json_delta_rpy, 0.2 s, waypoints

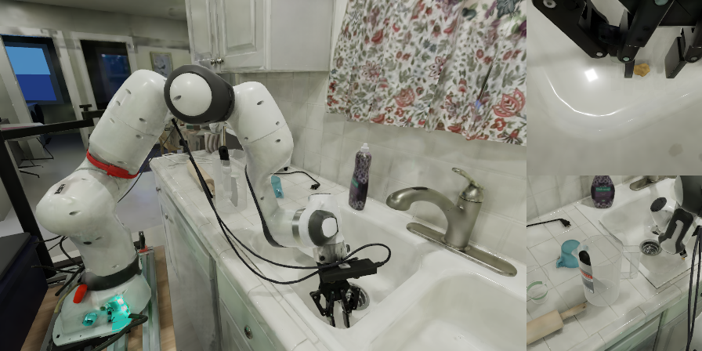R 506 -302 47, -10 -46 -88, 95 -29 5, 35. Camera 123 -612 658, 41 83 -38, 89 -45 0

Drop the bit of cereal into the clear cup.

{"arm": {"position": {"x": -2.4, "y": 0.3, "z": 0.7}, "rotation": {"roll": 0.2, "pitch": 0.1, "yaw": 0.0}}}
